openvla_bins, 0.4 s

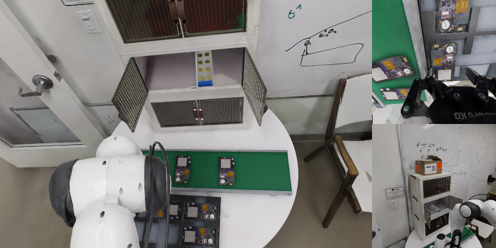R -238 327 1145, -2 52 86, -16 84 -51, 81. Camera 1166, -15 -52 -84

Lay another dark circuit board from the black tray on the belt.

129 130 132 128 128 127 237
